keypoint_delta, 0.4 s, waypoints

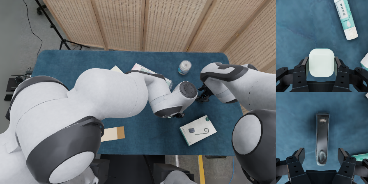R 387 781 313, -22 97 10, -40 0 -92, 59. L 198 790 199, 2 100 -1, 83 -2 -56, 41. Camera 858, 2 92 38, 100 -2 0

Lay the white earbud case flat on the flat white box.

R500500500502500504498500496 L562471434468500536527498471
